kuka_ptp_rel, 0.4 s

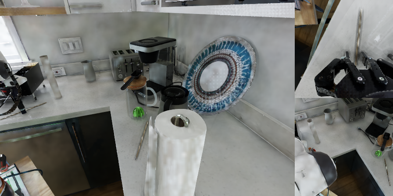R joints 34 7 30 -131 -8 137 72, 227 471 12, 1 -1 -100, 5 100 -1, 37. Camera 145 -569 514, 65 56 -51, 64 -76 -2

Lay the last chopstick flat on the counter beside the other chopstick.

PTP_REL {A1 -0.04, A2 -0.67, A3 0.06, A4 -0.03, A5 0.20, A6 -0.50, A7 -0.18}
GRIP(0.2)
